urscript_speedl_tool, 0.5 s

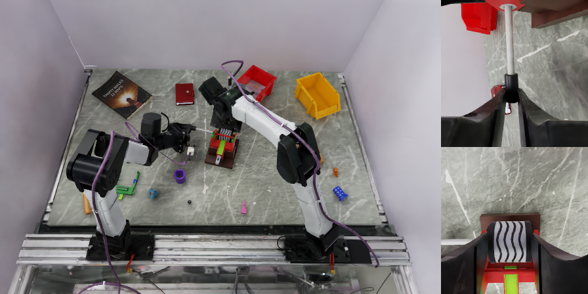R 52 860 609, 14 85 50, 97 -1 -25, 53. L -86 887 613, 78 37 50, -14 89 -44, 15. Camera 953, 3 85 52, 100 -3 0

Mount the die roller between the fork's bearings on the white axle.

speedl(in_tool([-0.001, -0.002, 0.001, 0.01, -0.01, 0.00]), a=5) # right
rq_move(222) # right
speedl(in_tool([0.006, 0.000, 0.005, 0.00, 0.01, 0.00]), a=5) # left
rq_move(255) # left
